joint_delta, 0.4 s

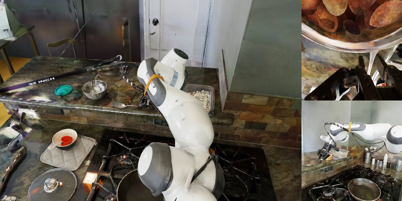R joints -12 54 37 -52 -1 111 -91, 793 203 188, 8 51 -86, -98 -11 -16, 26. Camera -46 -3 882, 78 14 -61, 18 -98 0

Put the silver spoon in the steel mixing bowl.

R494498503490503503499474
